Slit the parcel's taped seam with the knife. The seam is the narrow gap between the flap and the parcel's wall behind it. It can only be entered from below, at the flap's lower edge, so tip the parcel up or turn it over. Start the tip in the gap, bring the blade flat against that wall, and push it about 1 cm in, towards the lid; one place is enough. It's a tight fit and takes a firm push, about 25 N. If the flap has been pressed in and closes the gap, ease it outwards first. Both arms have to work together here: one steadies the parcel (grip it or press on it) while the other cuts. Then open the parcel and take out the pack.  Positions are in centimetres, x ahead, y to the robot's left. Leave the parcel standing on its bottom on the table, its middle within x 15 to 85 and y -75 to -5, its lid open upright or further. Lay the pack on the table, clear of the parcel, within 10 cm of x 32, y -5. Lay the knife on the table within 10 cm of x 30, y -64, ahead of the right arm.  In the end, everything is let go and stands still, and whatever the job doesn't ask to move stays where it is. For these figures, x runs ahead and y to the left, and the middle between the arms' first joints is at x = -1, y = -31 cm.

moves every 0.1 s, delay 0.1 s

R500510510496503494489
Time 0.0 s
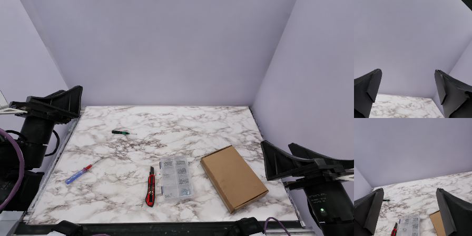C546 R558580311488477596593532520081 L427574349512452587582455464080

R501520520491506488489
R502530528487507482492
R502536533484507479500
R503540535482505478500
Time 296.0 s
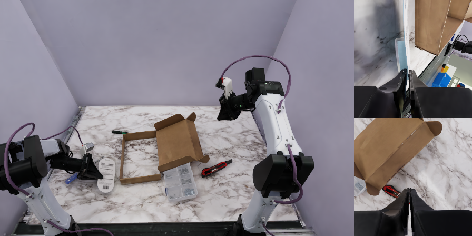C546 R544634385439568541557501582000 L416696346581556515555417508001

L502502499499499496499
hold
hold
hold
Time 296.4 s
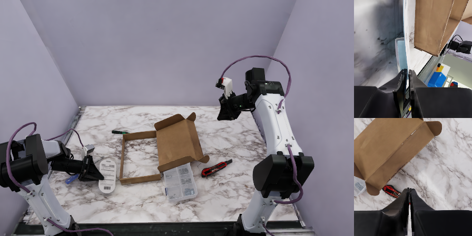C546 R544634385439568541557501582000 L417697346584553515551415511001

hold
hold
L500501499499501501514
L501502499499501502511
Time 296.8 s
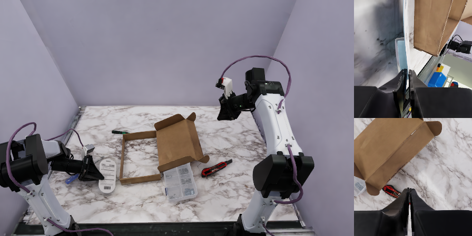C546 R544634385439568541557501582000 L417697346584552515551415510002

L500504499499500503522
L499506499499500504512
L497507499499500505519
L496508501499501506511
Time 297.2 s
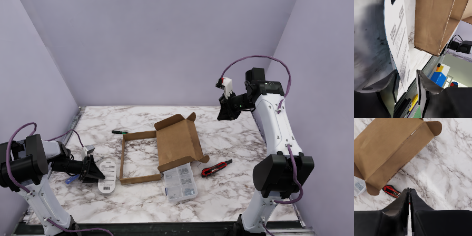C546 R544634385439568541557501582000 L417697346584552515551415511026

L495508501499501507514
L494508500498501508507
L489507498498501508505
L483507497497501509500
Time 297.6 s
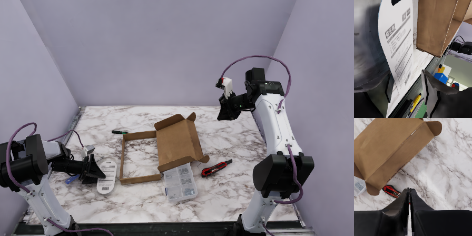C546 R544634385439568541557501582000 L417698346583554516553416510040

L476504496498501509500
L471502495498501509500
L474486496498502508500
L479471496498503508500
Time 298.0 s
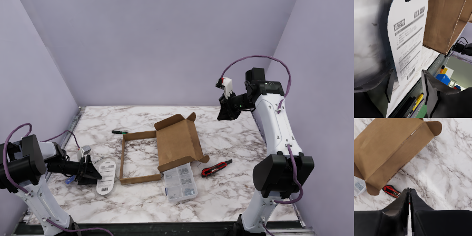C546 R544634385439568541557501582000 L412698345580557517556418512040

L486451495497504508500
L489435495497503508500
L491423494498503507500
L492420492497502506500
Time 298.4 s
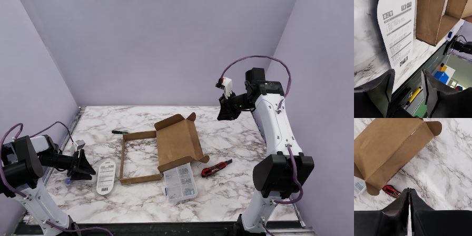C546 R544634385439568541557501582000 L407683347578560517560420510040

L496444489495502504500
L498467487494502503500
L500486486494502502500
L498493489495502503500
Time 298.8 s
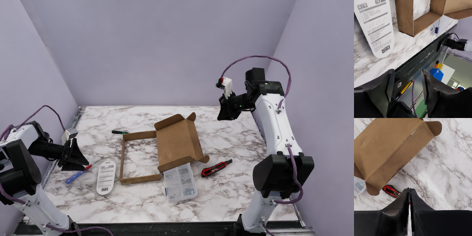C546 R544634385439568541557501582000 L407670346578560516559420511040

L497495493497502504500
L496496494498502505500
L496497496499502505500
L497497499501501504500
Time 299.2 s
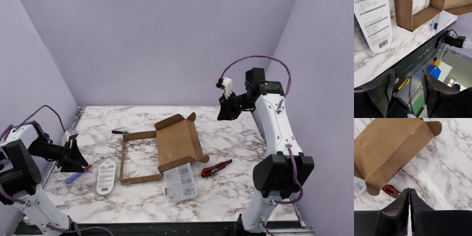C546 R544634385439568541557501582000 L407670345578561513560421513040

L498497500501501503500
L499498500
hold
hold
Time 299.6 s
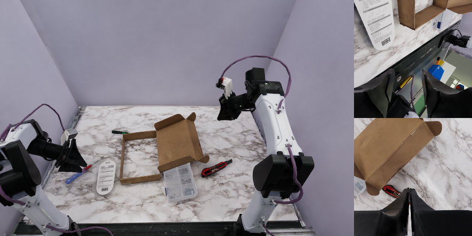C546 R544634385439568541557501582000 L406669344576564513563423512040

hold
hold
R500500500500500500540 L501500501500500499540
R500500500500500500540 L501500501500499499540
R500500500500501500540 L501500501500500499530
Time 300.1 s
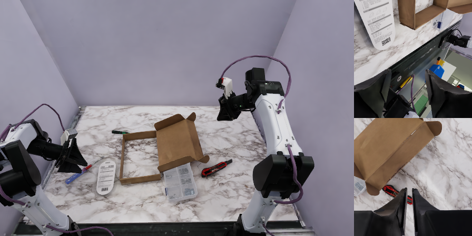C546 R544634385439568541557501582022 L406669344576564513563423512064

R500500500500500500540
R500500500500500500539
R500500500500500500525
hold
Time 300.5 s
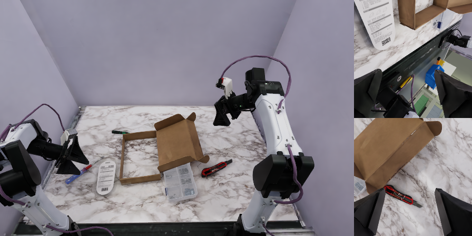C546 R544634385439568541557501582078 L406669344576564513563423512080

hold
hold
hold
hold
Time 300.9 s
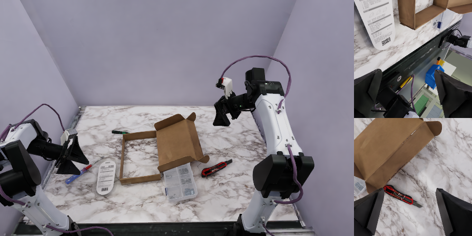C546 R544634385439568541557501582079 L406669344576564513563423512080

hold
hold
hold
hold
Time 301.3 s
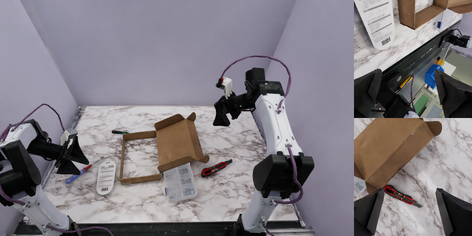C546 R544634385439568541557501582079 L406669344576564513563423512080

hold
hold
hold
hold
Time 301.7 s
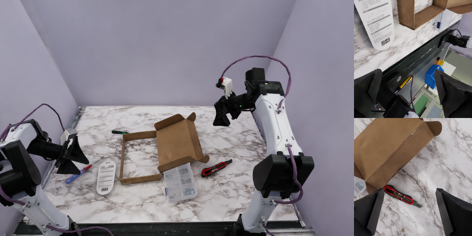C546 R544634385439568541557501582079 L406669344576564513563423512080

done
